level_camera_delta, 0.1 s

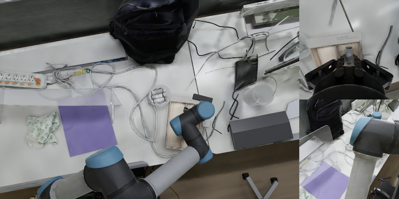R 236 1333 66, 0 100 0, 97 0 -25, 28. Camera 1370, 0 99 10, 100 0 0

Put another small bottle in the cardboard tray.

R499484500500500500500
